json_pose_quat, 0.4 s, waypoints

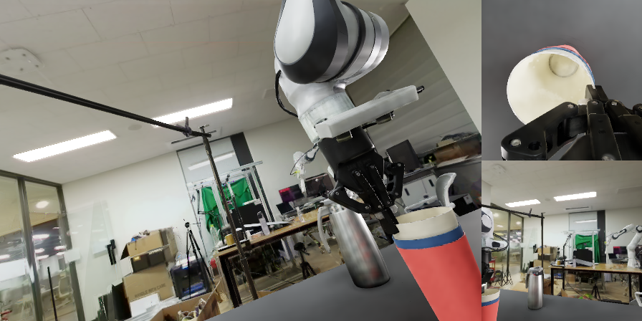R 402 189 184, -4 -11 -99, 0 99 -11, 2. Camera 18 389 272, 98 -4 21, 3 -95 -32
{"arm": {"position": [0.402, 0.189, 0.184], "rotation": [0.019, 0.000, -0.998, 0.053], "gripper": 0.002}}

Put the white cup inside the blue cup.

{"arm": {"position": [0.407, 0.189, 0.178], "rotation": [0.006, -0.001, -0.998, 0.062], "gripper": 0.000}}
